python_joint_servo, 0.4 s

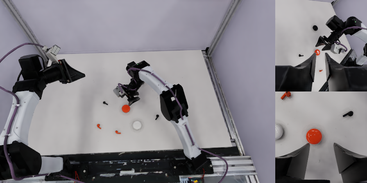R joints 30 140 125 -78 -44 -101, 357 16 66, -40 58 -71, 78 63 8, 62. L joints 6 83 76 -26 51 -14, 380 211 297, 61 -72 -34, -43 -66 61, 22. Camera -83 -31 918, 50 -2 -86, -4 -100 0
right.servo_j([0.532, 2.445, 2.173, -1.355, -0.767, -1.764])
right.gripper.move(0.062)
left.servo_j([0.113, 1.448, 1.332, -0.458, 0.888, -0.241])
left.gripper.move(0.022)

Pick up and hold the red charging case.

right.servo_j([0.541, 2.481, 2.156, -1.409, -0.840, -1.796])
left.gripper.move(0.021)
